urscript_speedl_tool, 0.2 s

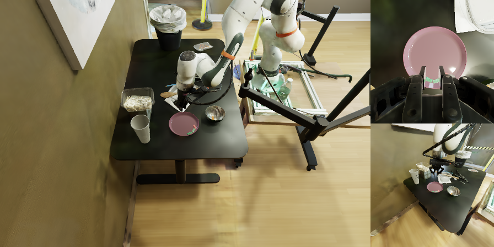R -12 882 770, -7 100 -1, 70 6 71, 25. Camera 1037, 0 80 60, 100 0 0

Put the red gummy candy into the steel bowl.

speedl(in_tool([-0.097, 0.058, 0.079, -0.06, -0.01, 0.01]), a=5)
rq_move(182)
